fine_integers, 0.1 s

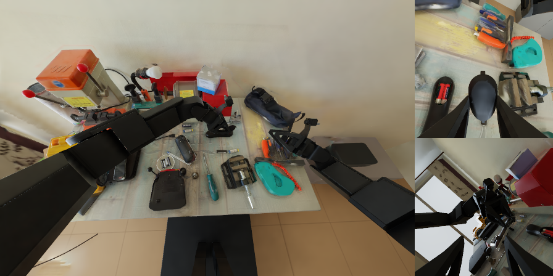R 468 -226 186, 36 90 23, 67 -7 -74, 49. L 526 -63 125, -13 -74 -66, -92 -16 36, 33. Base. Camera 216 25 594, 49 -1 -87, 0 -100 1
46811,-22581,18628,-13744,-2250,-9116,4887,52583,-6291,12512,18954,-13657,4647,3259,0,0,0

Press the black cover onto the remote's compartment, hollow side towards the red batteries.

46694,-22627,18474,-13758,-2236,-9105,4976,53534,-6771,11550,19516,-14891,4338,2770,-1,0,-1
